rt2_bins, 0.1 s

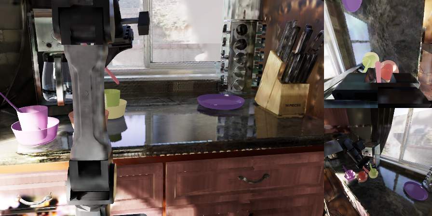R 374 -2 203, 41 -12 -91, -90 10 -42, 15. Camera -456 -73 298, 96 -11 -27, -12 -99 0

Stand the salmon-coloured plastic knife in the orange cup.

0 125 139 128 140 134 125 226
